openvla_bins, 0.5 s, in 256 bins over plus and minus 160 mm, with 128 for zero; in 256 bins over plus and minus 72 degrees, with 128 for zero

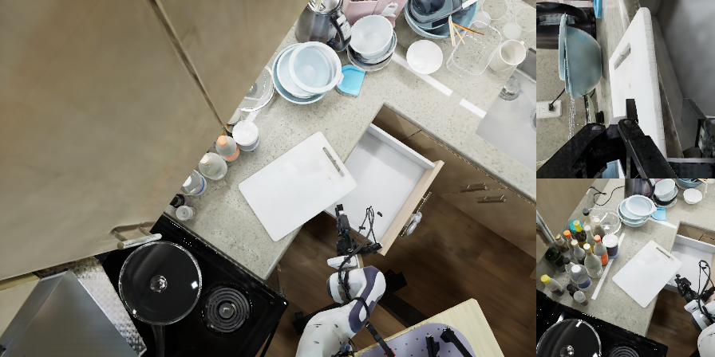R 255 110 1418, -14 -95 29, 3 29 96, 41. Camera 1436, 0 -8 -100

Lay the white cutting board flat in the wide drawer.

125 105 135 128 128 128 118
